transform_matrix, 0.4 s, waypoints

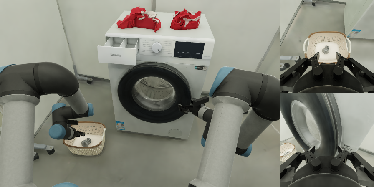R 711 -131 473, 78 53 -35, 56 -83 0, 85. L 525 556 258, 56 5 -82, 9 -100 0, 60. Camera -126 26 1218, 76 12 -64, 15 -99 0
right matrix: 0.290 0.561 0.775 0.711 0.197 -0.828 0.526 -0.131 0.937 0.000 -0.350 0.473; gripper: 0.085
left matrix: 0.820 0.090 0.565 0.525 0.076 -0.996 0.049 0.556 0.567 0.002 -0.824 0.258; gripper: 0.060

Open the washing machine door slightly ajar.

right matrix: 0.289 0.559 0.777 0.679 0.194 -0.829 0.524 -0.126 0.937 -0.001 -0.348 0.473
left matrix: 0.819 0.089 0.567 0.526 0.071 -0.996 0.054 0.556 0.570 -0.003 -0.822 0.258
